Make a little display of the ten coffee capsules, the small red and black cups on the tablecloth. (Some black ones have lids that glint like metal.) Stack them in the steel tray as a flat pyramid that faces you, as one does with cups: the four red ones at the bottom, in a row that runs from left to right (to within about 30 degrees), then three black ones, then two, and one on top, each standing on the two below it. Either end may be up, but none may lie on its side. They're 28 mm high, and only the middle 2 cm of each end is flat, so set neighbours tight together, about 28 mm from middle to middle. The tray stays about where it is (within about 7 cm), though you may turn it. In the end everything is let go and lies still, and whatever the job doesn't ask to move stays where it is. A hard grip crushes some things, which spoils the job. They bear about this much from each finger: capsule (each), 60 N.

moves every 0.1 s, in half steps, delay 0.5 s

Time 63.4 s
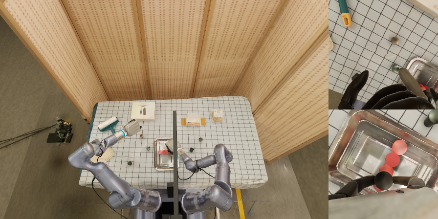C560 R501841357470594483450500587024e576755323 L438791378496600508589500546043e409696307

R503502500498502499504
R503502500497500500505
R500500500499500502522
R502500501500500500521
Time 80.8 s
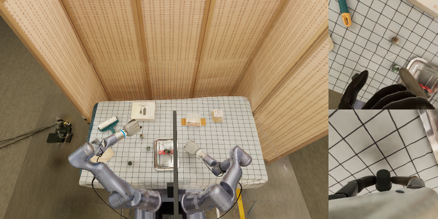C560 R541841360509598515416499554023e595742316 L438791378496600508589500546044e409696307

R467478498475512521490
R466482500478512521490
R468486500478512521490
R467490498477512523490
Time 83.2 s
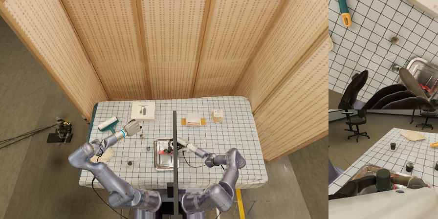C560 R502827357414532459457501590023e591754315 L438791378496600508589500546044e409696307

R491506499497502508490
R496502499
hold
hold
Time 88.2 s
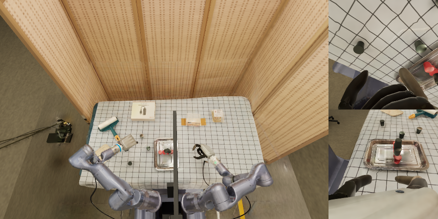C560 R545822346414551495494500600041e615741291 L432818354523594474575500566045e402711310

R559500486498510489500 L494532471490494490500
R574504482498514486500 L491542461488492489500
R548502488500510490500e507486473 L495528477493494493500e486528488
R545502488500510490500 L495528477491494491500
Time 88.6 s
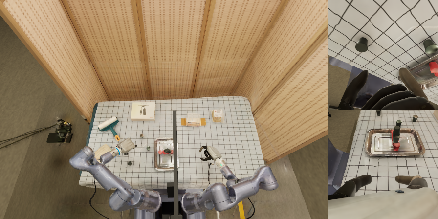C560 R557822343419558501501500600041e617736286 L431824349530590469572500570045e400717310

R556502486498510489500 L494532474491492489500
R565504485496512488500 L493536468490494490500
R550504489497510490500 L496526475493496493500
R539504491499508492500 L498520482495496494500
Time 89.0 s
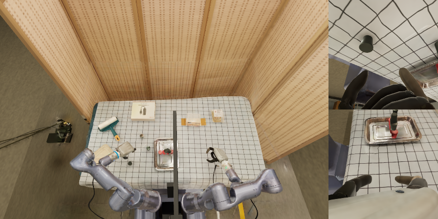C560 R568823340424565506508500600041e618732282 L430830344537586465568500573045e398723309

R534504490500506493500 L497518483495496494500
R533506492499506494500 L498518486496496495500
R527504492499506494500 L498514489498498496500
R521502495499506494500 L500510490498498496500
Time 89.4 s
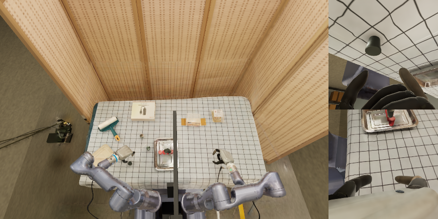C560 R578823338430570510515500599041e619729278 L428836339544581462565500576045e396730307

R518502496498504496500 L499508492497498498500
R515502496 L500508490
R516504494500504497500 L499508492497498498500
R515504493 L499510492
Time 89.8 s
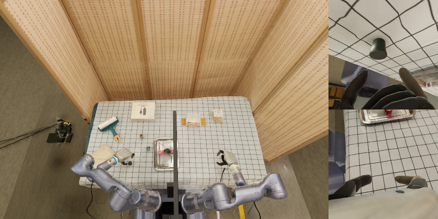C560 R585824336434574513519500598041e620728276 L428839336548579461563500578045e395734306

R511502495498504499500 L497508493500498497500
R506502499 L499504494
hold
hold
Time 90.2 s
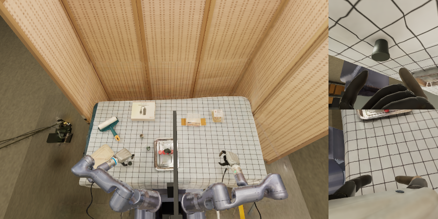C560 R588824336436575514521500598041e620727276 L428841335550577460562500579045e395736305

hold
L501516498
L503534500
L503538500
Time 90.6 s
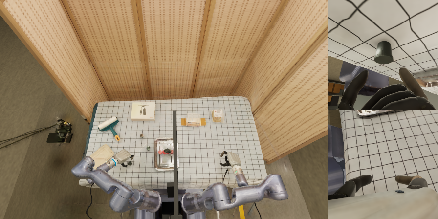C560 R591825335437576515523500597041e620727275 L427842334552576461561500579045e394738304

L500534500
L500526500498500499493
L502520501498500499493
L500510500500500500486
L501504498500500500488
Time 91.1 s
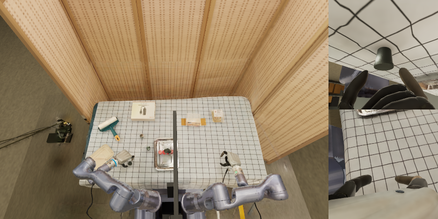C560 R590825335437576515523500597041e620727275 L427846334551576460561500579045e395741304

L500500500500500500479
L499500502500500500484
L499500502500500500493
L500500500500500500493
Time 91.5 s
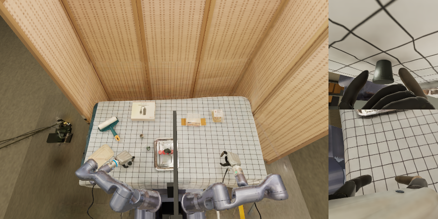C560 R590825335437576515523500597041e620727275 L428851334552576460561500579039e396746303

L502500501500500500493
L500494500
L500488500
L507468505
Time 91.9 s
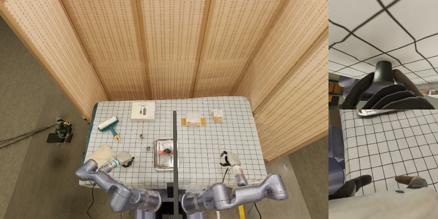C560 R590825335437576515523500597042e620727275 L427851334552576460561500579023e396746303

L514452508
L536442518502494501490
L557440526500492503490
L568452529500492500490
L562468530500492500490
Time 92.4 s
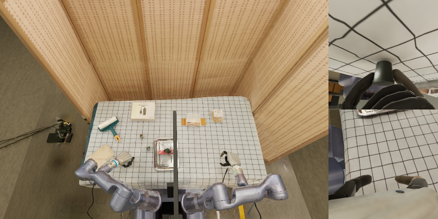C560 R590825335437576515523500597042e620727275 L428849333552575460561500579023e395744304

L561480524498492499490
L566484527500492500490
L566488527500492500490
L569490524498492499490
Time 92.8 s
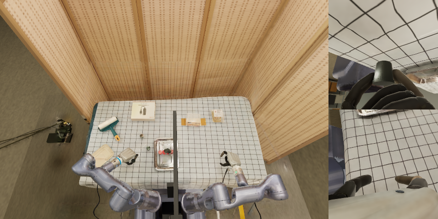C560 R590825335437576515523500597042e620727275 L437838337553576462559500581023e396733307

L569494524498492499490
L570498525498492499490
L570500525498492499490
L571500524498492499490
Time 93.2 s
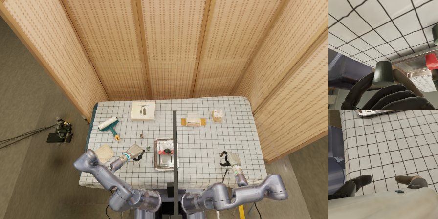C560 R590825335437576515523500597042e620727275 L450834342554577465555500584023e399730311

L570502523500492497490
L561504521500494497490
L541504515
L532504513500496500490
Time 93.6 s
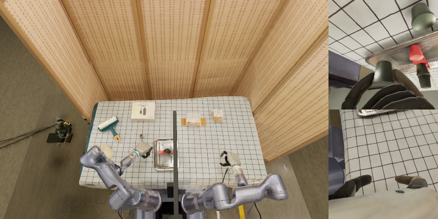C560 R590825335437576515523500597042e620727275 L464833347555577467551500586023e405732317

L531506512
L529504511500496500490
L523504509
L519504508
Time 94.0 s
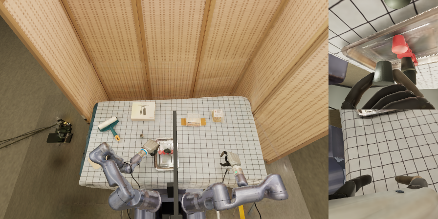C560 R590825335437576515523500597042e620727275 L477834351558576469547500588023e413737323

L514502508
L513502506500498500490
L514504505
L514502505
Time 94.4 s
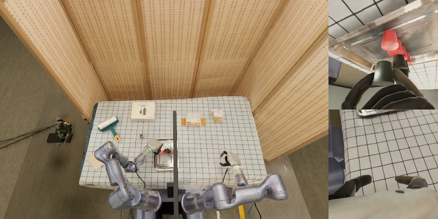C560 R590825335437576515523500597042e620727275 L483835353558576471545500589023e418739325

L511502505
L505500503
hold
hold
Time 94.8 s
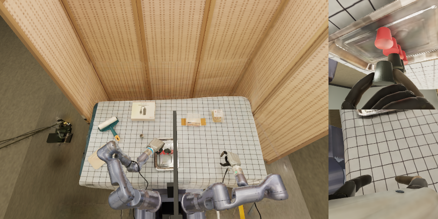C560 R590825335437576515523500597042e620727275 L486835354558576471544500590023e421740326

hold
L499512502
L499522502
L500522497
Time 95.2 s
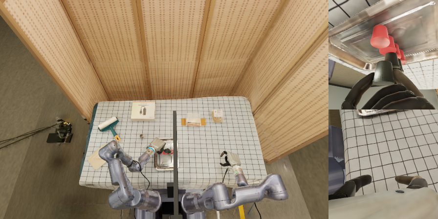C560 R590825335437576515523500597042e620727275 L487836355559576471544500590023e423741327

L501520496498498499506
L500518497
L498516499
L498512499
L500512497
L500514497
